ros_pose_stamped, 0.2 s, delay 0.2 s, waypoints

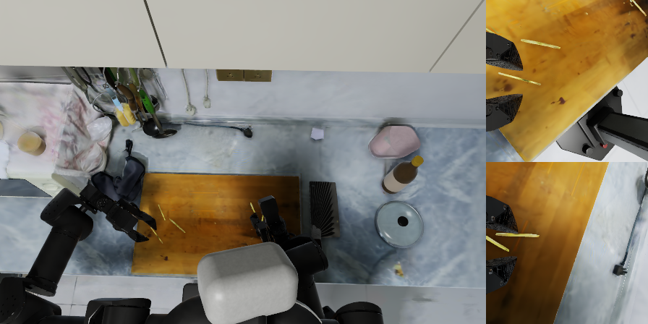R 371 -46 69, 57 22 -79, 37 -93 1, 33. L 292 322 66, -24 -45 -86, -83 56 -6, 33. Camera 62 -10 1304, 37 2 -93, 3 -100 -1
right_pose: {position: {x: 0.3714, y: -0.0456, z: 0.0691}, orientation: {x: -0.929, y: -0.179, z: -0.319, w: 0.057}}
right_gripper: {position: 0.0326}
left_pose: {position: {x: 0.2923, y: 0.3222, z: 0.0659}, orientation: {x: 0.447, y: -0.854, z: 0.151, w: 0.220}}
left_gripper: {position: 0.0326}

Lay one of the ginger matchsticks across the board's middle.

right_pose: {position: {x: 0.3712, y: -0.0396, z: 0.0651}, orientation: {x: -0.931, y: -0.183, z: -0.310, w: 0.057}}
right_gripper: {position: 0.0320}
left_pose: {position: {x: 0.2924, y: 0.3182, z: 0.0619}, orientation: {x: 0.416, y: -0.872, z: 0.130, w: 0.224}}
left_gripper: {position: 0.0318}
